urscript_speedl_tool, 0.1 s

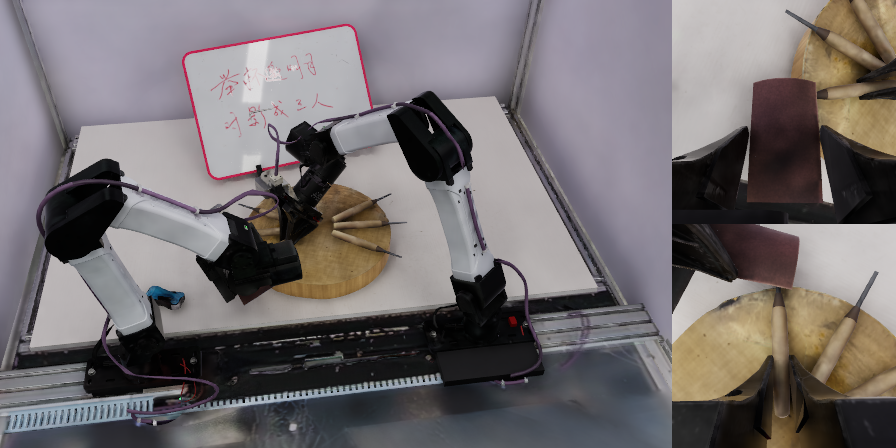R -102 977 975, -61 62 -48, -60 2 80, 15. L -173 966 879, -23 56 79, 84 -31 46, 66. Camera 1041, 0 69 72, 100 0 0

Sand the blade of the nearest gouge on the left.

speedl(in_tool([0.000, 0.000, 0.000, 0.00, 0.00, 0.00]), a=5) # right
rq_move(255) # right
speedl(in_tool([0.058, 0.023, 0.119, -0.24, 0.59, 0.01]), a=5) # left
rq_move(116) # left
